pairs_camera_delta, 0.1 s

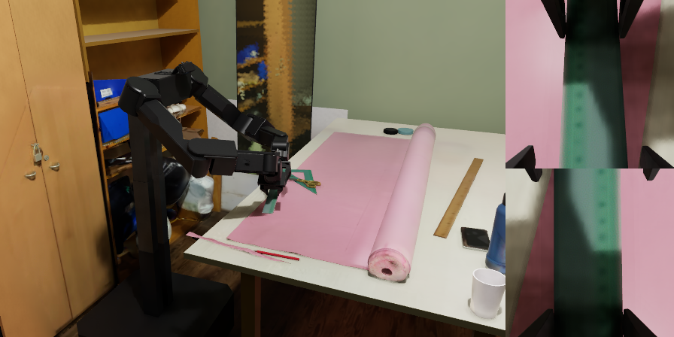R 80 95 1837, 8 67 74, 98 6 -16, 40. L 99 63 1927, -11 92 -38, -98 -5 17, 63. Camera 796, 0 -94 -34

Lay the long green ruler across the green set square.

R: position x=+0 y=+0 z=+0 grip=-3 | L: position x=-2 y=+6 z=+2 rotation rx=+0.6 ry=+0.0 rz=+0.7 grip=+1
